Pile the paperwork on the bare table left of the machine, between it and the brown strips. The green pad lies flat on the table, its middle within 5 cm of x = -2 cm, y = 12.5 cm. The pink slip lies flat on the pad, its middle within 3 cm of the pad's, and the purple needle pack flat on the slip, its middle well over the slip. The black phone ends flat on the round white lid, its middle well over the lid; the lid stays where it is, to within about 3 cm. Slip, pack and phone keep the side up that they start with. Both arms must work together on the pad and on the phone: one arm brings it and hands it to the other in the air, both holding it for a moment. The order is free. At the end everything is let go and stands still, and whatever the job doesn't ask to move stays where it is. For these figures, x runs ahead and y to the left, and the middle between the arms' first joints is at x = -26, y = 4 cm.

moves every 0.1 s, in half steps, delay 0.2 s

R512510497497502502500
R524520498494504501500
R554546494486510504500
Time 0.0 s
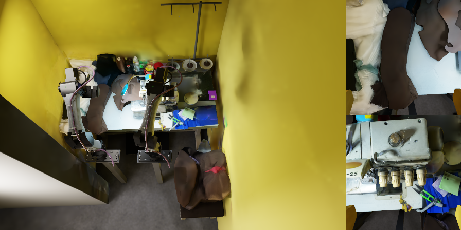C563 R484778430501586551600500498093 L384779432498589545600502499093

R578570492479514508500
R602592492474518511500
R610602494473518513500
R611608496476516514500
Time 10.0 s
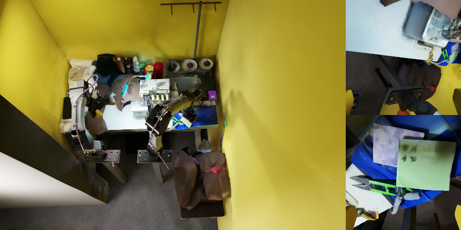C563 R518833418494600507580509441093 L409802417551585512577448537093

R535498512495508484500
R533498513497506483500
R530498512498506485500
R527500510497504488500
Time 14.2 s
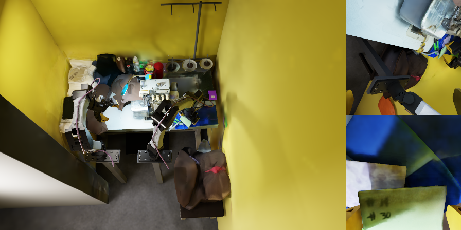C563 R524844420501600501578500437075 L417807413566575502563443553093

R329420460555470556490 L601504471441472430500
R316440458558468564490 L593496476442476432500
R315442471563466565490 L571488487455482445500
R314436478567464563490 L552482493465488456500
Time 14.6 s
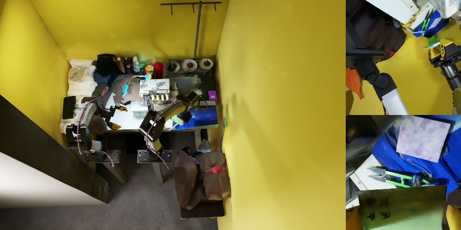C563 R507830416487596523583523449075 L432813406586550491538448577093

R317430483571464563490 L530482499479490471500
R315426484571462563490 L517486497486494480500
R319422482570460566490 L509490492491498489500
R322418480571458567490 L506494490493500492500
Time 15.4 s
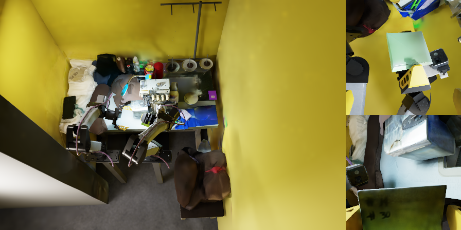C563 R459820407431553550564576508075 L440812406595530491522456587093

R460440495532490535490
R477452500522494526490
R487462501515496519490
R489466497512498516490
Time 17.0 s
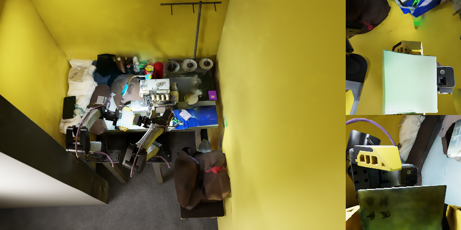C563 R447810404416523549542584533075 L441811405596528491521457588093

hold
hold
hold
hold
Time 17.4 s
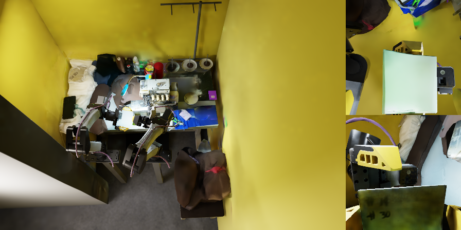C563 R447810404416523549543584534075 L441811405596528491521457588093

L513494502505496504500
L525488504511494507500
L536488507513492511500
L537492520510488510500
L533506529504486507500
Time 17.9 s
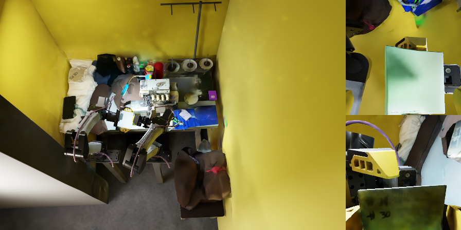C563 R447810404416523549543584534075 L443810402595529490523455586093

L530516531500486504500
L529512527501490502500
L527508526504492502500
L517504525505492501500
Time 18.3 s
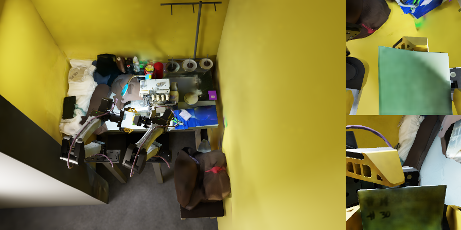C563 R447810404416524549543583534075 L449811402594532492523454586093

L511502526505492501500
L505504525504492502500
L503502521504492502500
L502504520504494502500
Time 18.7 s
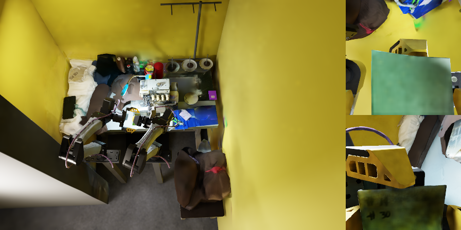C563 R447810404416524549543583534075 L451811402595532493522454586093

L499504519504494502500
L496502516504496502465
L491500512503496501465
L492500509503498501481
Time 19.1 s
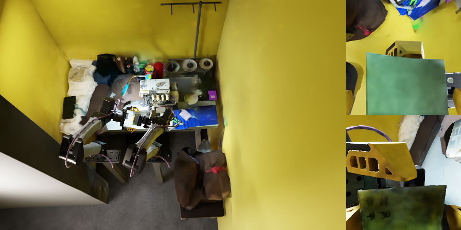C563 R447810404416524549543583534075 L451811404595532495521454586085

L493500504501500502489
L493500504501500502489
L493500504501500502489
L493500504
L493500504
L495500503
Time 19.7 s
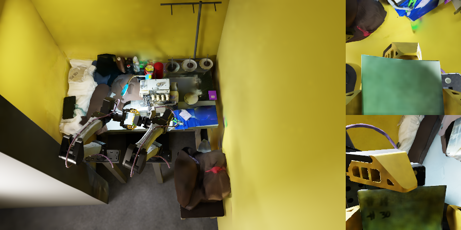C563 R447810404416524548543584533075 L451811404595532495520453586070

L495500503
R503498501500502500519 L496500505
R503498501500502500519 L496500505
R503498501500500500514 L496498505
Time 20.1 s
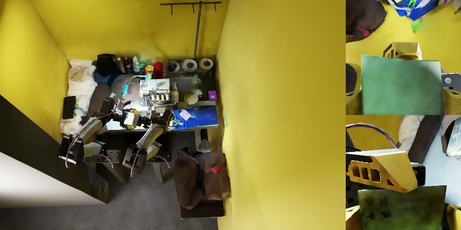C563 R447810404416524548543584533078 L451811404594532495521453586070

L501494502
L488490507
R502496499 L475490510
R502496499 L451496512510504501490
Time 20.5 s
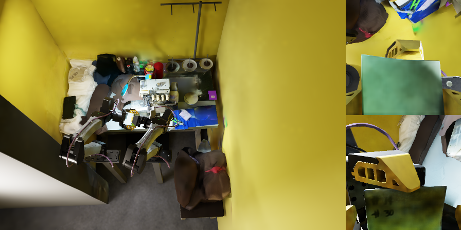C563 R447810404416524548543583535093 L450812404594534495521454586070

R502496499 L439504506516510504490
R512500505494506497500 L441520497531520514490
R524506509489510493500 L451530487547528521490
R555520519477520484500 L463538480561538529490
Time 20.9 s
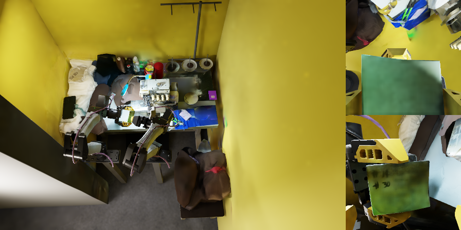C563 R447810404416524548544583535093 L442812410593537501520448583070

R581538525463528473500 L464548486569538536490
R614554524450534462500 L463552496574540540490
R630564522440534456500 L460554502575540542490
R645570515435532455494 L457554506576542544490
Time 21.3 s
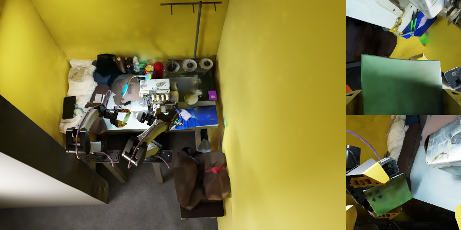C563 R457811409424533556551584519093 L436816410587549500539431561070

R653572509431532457494 L457556509574544545490
R659574503429534458494 L455556510574546545490
R663572503429534458500 L453556511575546546490
R667570509430534455500 L452558514577546545490
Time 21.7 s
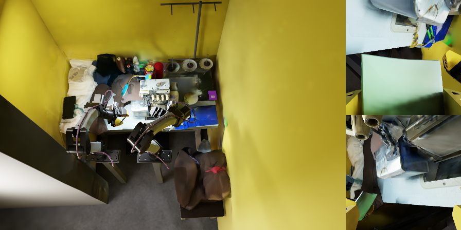C563 R479818414443561555566574487087 L431822411576564504562425523070

R672570518432536454500 L453554518578546547490
R667570533429538449495 L453552527580548546490
R660570544428540444495 L454550536579548549490
R633568557430538443495 L455552542579548549490
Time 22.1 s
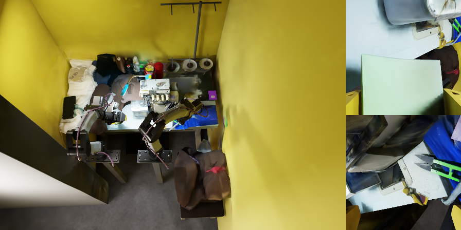C563 R502825418462584539573553456085 L425830412564576512577438483070

R609566564435536443500 L457552550579548549490
R577554550448532449500 L459550554577544545490
R558542533459528457500 L462544559573540543490
R543526510474522467500 L470534552561532534490
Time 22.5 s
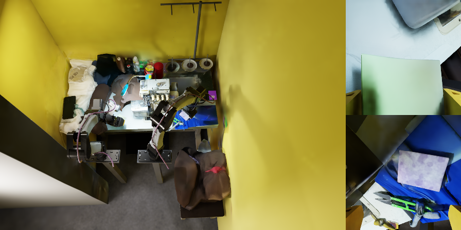C563 R519835429484598513574521436079 L419838415552582525578466448070

R535514501482516473500 L479524547550524527490
R528510496488512479500 L485514534533514518490
R522510499490508483500 L490510522520506511490
R519510501494506485500 L494506513513502506490
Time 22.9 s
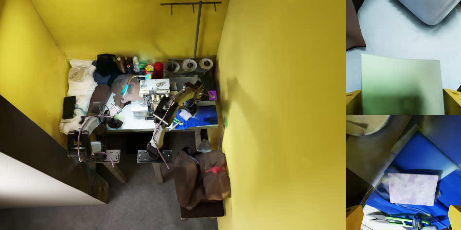C563 R522838432494600503570506429079 L415844420545581538571493430070

R519510501494504485500 L495508507506498503490
R517508502495502487500 L496510505
R513508502495502491500 L495510503
R510506501497502495500 L497510502
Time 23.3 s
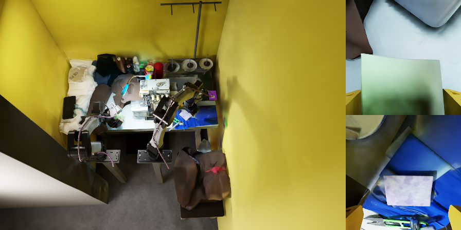C563 R523838432498600501569502428079 L415843422545579541569499427070

R505502501 L498506501
R504498502
R501496502
hold
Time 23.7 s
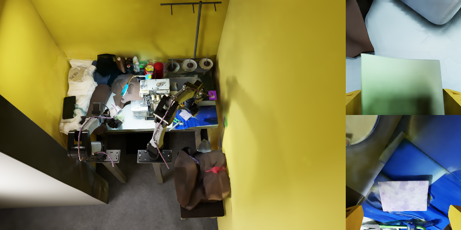C563 R524839432501600499568499427079 L414845423543579543569501428070

hold
hold
hold
R496512500500498500500 L501514497
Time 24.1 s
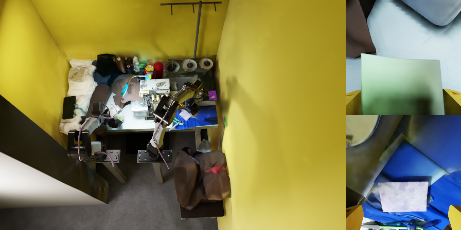C563 R525839432501600499568499427079 L414845423543579543570501428070

R493526500499498498500 L501528497
R490542499 L501538497
R489558493 L501536502
R491564489 L501526509507502500490
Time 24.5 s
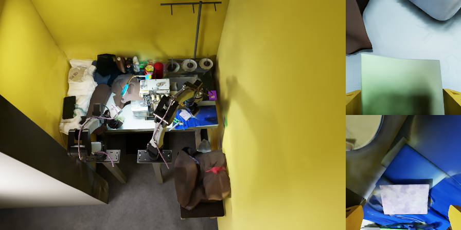C563 R525840434503600501568499427079 L414848422543580542570499429070

R497564490 L501520513509502499490
R497550490 L501518502
R497536490 L499518494
R497524490 L496518486493500504490
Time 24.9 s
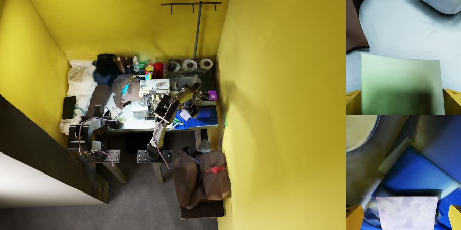C563 R524847433502600500569499428079 L415851424544578545570502428070

R493520488 L495518484491500505490
R491520484494500501500 L495518484491500505519
R490520483492500502500 L495518484491500505519
R490520483492500502500 L494512482491500505514
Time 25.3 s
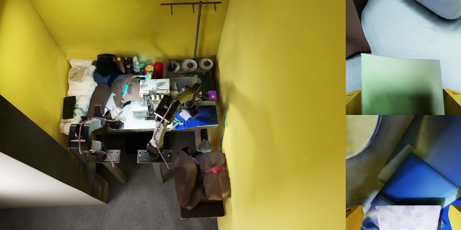C563 R525848434504600502569499428079 L415851424545577546570502428071

R492516486495500503500 L496506481490500503500
R495510491497500502479 L483480471490502503500
R496508493497500502479 L471454461491502505500
R496508493497500502489 L462436458493502504500
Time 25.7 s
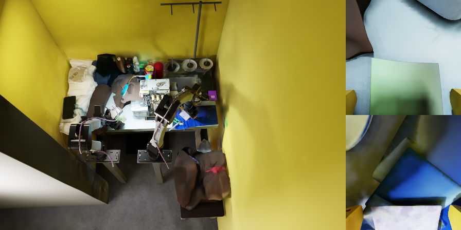C563 R524849433503600500569498428074 L415851424544577546570502429087

R497508490497500502494 L463424464
R497508490497500502494 L481446472497508499500
R497508490497500502494 L501468474497512495500
R497508490497500502504 L515480482497514495500
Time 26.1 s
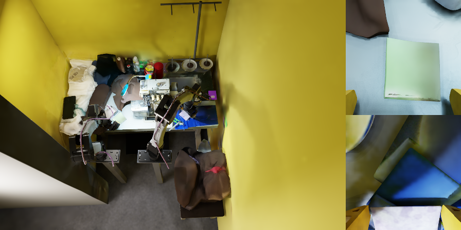C563 R524849433503600500569498428065 L407844420539580546574504432087

R497508490 L514478492501512495500
R495508491 L512474500506508494500
R497508490 L512472505508508493500
R497508490 L509474508509506495500
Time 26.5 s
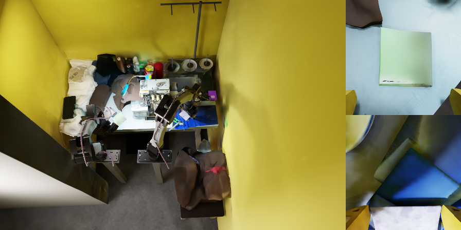C563 R524849433503600500569498428065 L407844417540582542572500430087

R497508490 L505480509505504497500
R497508490 L502490503
R497508490
R497508490
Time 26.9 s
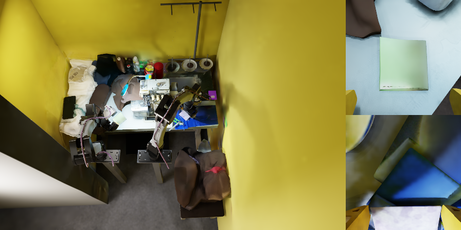C563 R524849433503600500569498428065 L408841417543579543570501428087

R497508490
R497508490
R497508490
R495488491 L487490505499492503500
R496468493 L475480510496486505500
R496446489 L444454519490470510491
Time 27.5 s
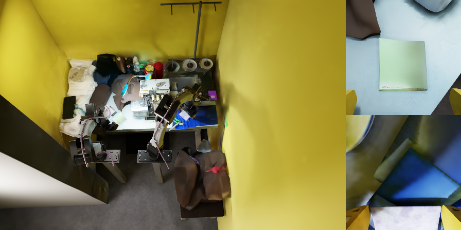C563 R524849433503600500569498428065 L408841417544579543569500428087

R494426485 L416438526484454516491
R482392464506494499500 L383428526475438521484
R467364438513488499500 L367432517465428523489
R433366407523478496500 L355442510456422521484
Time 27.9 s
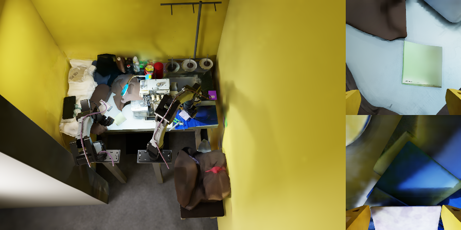C563 R523847432502600498569497428065 L400831423534580549579504438076

R403390388527468498500 L351450503453418518490
R372438387525460499500 L349452499454416517485
R358466407527454498500 L348450498455416519490
R346488434526446497500 L356452495459420517486
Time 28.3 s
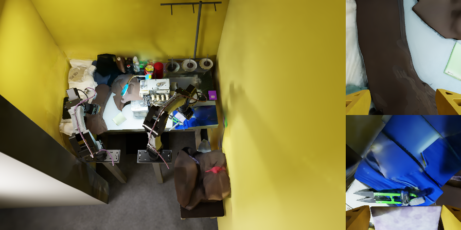C563 R514830419507599508575500434065 L378816430508588547595507470057

R338498455525440495500 L364458493462424518491
R335506475520436495500 L397476486466440513492
R338512483516436495500 L424492481471452510500
R342510490511440496500 L456508477476468507500
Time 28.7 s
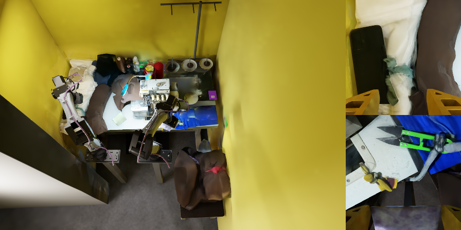C563 R489830406506598520591502460065 L356804435487593534599513504041

R349506495509446492500 L474516478481478504500
R353498506513450490500 L482518485484486505500
R353494518514454492500 L482518489489490504500
R351488533513458495500 L483516494489490504500
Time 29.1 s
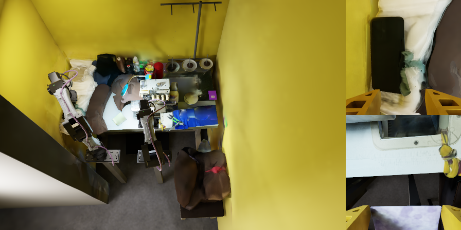C563 R461834402500598522600499504065 L350802433481595526598515516039

R342478550514458496500 L484516496491492505500
R334474568513456502500 L486514496491492505500
R332474577508452507500 L492508498495496503500
R351488591501450509500 L496504500
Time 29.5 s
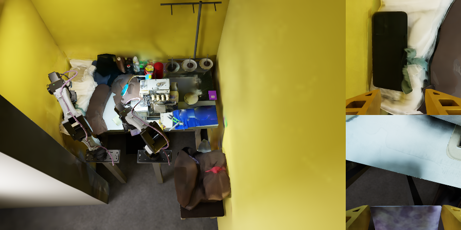C563 R438837402502598518593491535065 L349803433480595523597516518039

R369500597493446511500
R405502580489452513500
R434500566489460513500
R465490539494472513500
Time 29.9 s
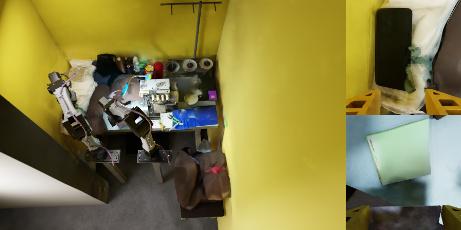C563 R417839415500599516583491555065 L348804432478596520596518519039

R475482521496482514500
R482480508498488513500
R484480509497492511500
R484480509499494510500
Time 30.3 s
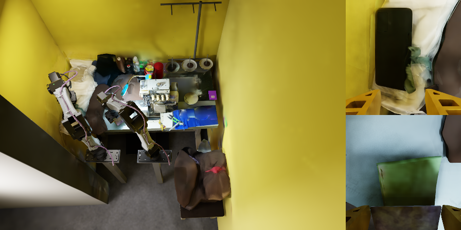C563 R412841421497599513576494565065 L348804432478596520596518519039

R485480511499496510500
R489482509501498509500
R495488503
R497494499
